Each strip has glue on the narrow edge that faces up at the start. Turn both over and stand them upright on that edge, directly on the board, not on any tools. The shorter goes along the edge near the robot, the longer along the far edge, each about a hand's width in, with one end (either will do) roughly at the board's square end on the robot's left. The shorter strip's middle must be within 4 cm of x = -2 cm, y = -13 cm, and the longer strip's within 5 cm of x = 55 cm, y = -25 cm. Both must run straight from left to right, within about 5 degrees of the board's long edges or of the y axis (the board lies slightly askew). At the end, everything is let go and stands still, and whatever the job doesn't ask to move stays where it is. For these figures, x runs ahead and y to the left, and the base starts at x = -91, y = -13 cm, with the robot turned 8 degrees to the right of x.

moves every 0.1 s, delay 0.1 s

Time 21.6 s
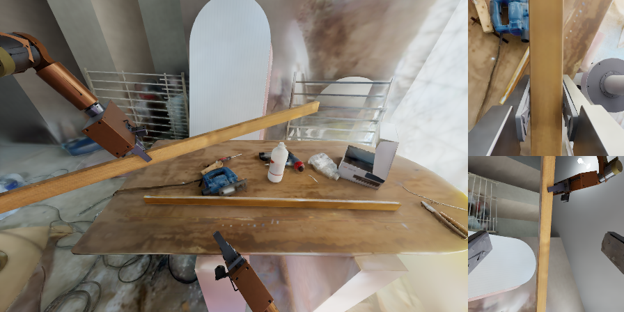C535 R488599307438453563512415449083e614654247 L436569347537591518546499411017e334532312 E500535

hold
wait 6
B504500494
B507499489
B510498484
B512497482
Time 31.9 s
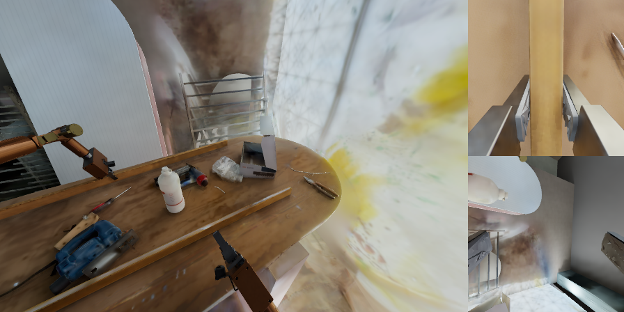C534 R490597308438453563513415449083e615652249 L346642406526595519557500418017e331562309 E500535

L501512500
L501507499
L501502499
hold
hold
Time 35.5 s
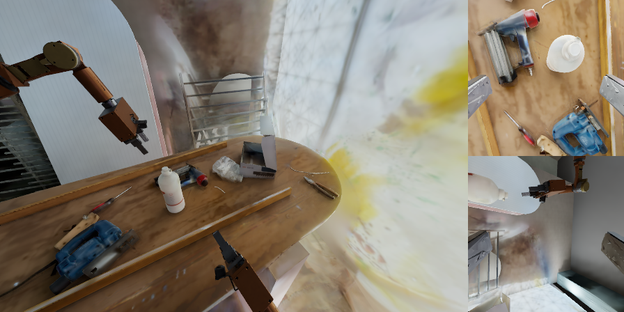C534 R490597308438453563513415449083e615652249 L428573372530595512538500407083e343533318 E500535

L561500479500506500500
L560500478500506501500
L553500481500505501500
L546500484500504500500
L533500488500503500500
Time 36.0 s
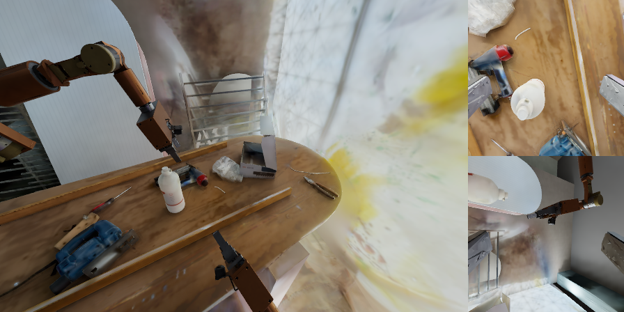C534 R490597308438453563513415449083e615652249 L459573362531595509529500404083e360529326 E500535

L521500492
L511500496
L502500500
hold
hold
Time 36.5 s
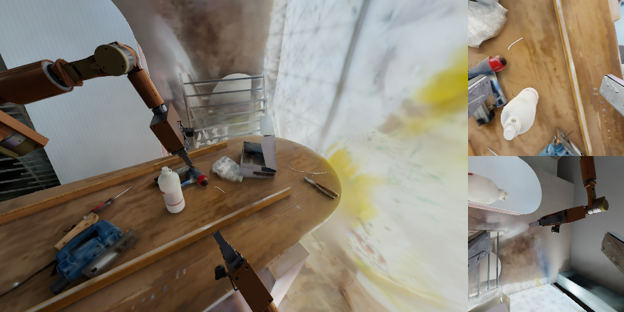C534 R490597308438453563513415449083e614652249 L464573360531595509527500404083e364528327 E500535

B499504505
B496508511
B494513516
B492516518
B491517520
B491517520
B490517520
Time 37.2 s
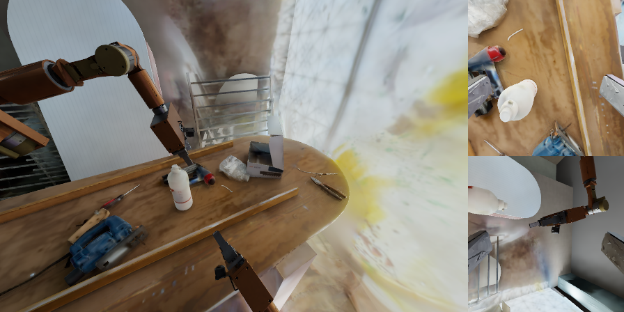C534 R488599308438453563513415449083e614654249 L463575359531595509528500404083e364530327 E500535

B490516520
B490516520
B490516520
B490516521
B489516521
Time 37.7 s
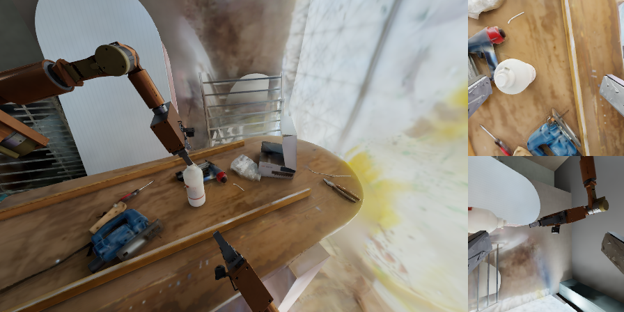C535 R486599305439453563512415449083e611654245 L461575357531595508527500404083e362530326 E500535

B489516521
B489516521
B489516520
B489516520
B489516520
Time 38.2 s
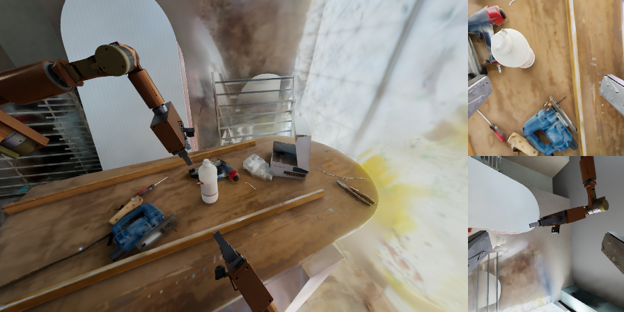C535 R488600304438453563513415449083e614655245 L463576356531595509527500404083e364531324 E500535

B489516520
B490516520
B490516520
B490516520
B489516521
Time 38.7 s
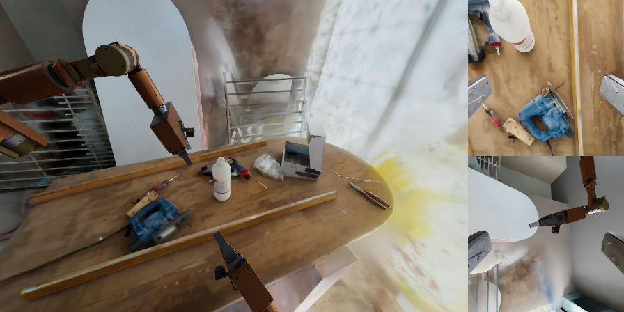C534 R487599307438453563513415449083e612654248 L462575359531595509527500404083e363530327 E500535

B489516521
B489516521
B489517520
B489517520
B489517520
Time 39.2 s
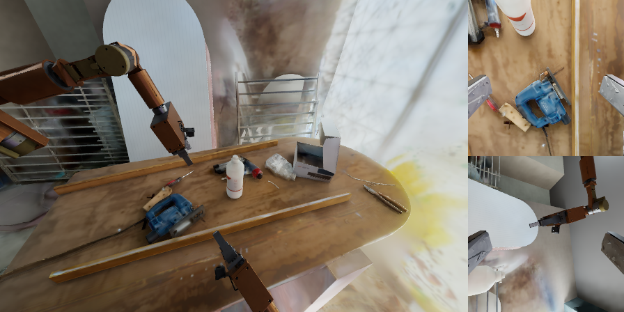C535 R485600305438453563513415449083e611655246 L460576357531595509527500404083e361530325 E500535

B489516520
B489516520
B490516521
B490516521
B490516521
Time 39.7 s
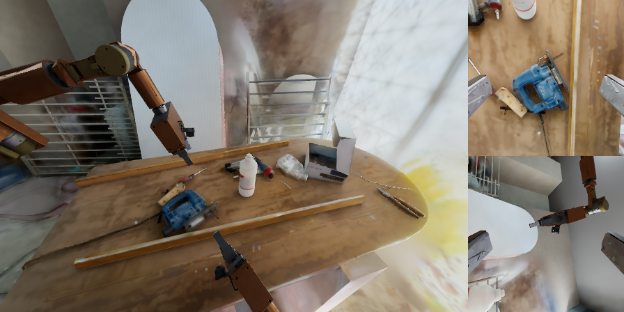C534 R489596309439453563512415449083e614651249 L464572361531595508527500404083e365526330 E500535

B489516521
B489516520
B489516520
B489517520
B490517520
